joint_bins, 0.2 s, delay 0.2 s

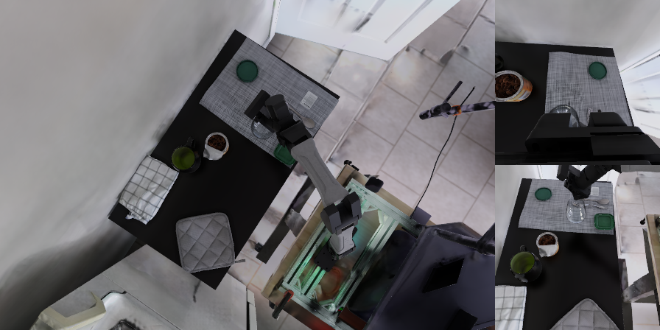R joints -26 124 107 -37 -6 -24, 479 -233 124, 58 -16 -80, -5 -99 16, 4. Camera 414 -2 1190, 3 -5 -100, -82 -58 0

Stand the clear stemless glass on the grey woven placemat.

128 128 128 128 128 128 0
